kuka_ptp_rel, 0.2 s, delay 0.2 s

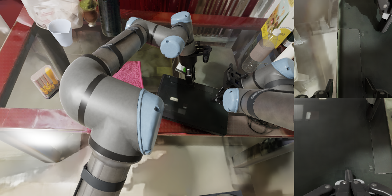R joints -96 -102 -132 -29 114 -72, 449 -375 46, 17 39 -90, 92 -39 0, 0. L joints -120 -145 -54 -80 64 82, 556 -301 42, -33 -32 -89, -90 38 20, 53. Camera 67 14 762, 50 -10 -86, -11 -99 6

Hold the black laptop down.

R: GRIP(0.2)
L: PTP_REL {A1 0.00, A2 -0.04, A3 -0.21, A4 0.23, A5 0.00, A6 0.00}
L: GRIP(53.4)
